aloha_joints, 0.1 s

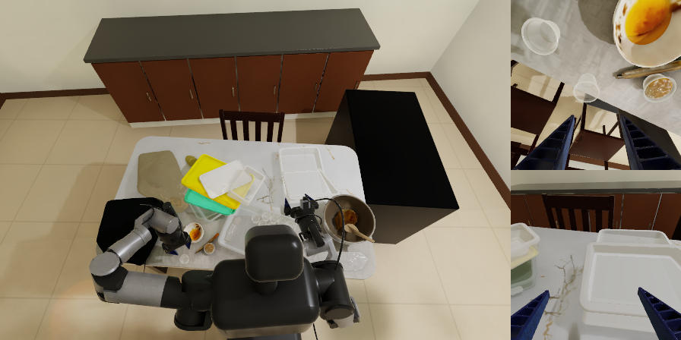R joints 11 -19 6 -136 -10 39 -80, 438 -210 173, 96 16 -25, 16 -99 -2, 103. L joints -45 101 -56 -118 101 71 35, 227 356 113, -15 -6 -99, 41 -91 0, 55. Camera -88 31 1330, 52 -4 -85, -7 -100 0
[-0.789, 1.758, -0.975, -2.054, 1.761, 1.247, 0.614, 0.53, 0.187, -0.337, 0.103, -2.365, -0.170, 0.680, -1.401, 1.00]

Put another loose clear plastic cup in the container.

[-0.775, 1.705, -0.995, -1.974, 1.780, 1.283, 0.691, 0.53, 0.187, -0.337, 0.103, -2.365, -0.170, 0.680, -1.401, 1.00]
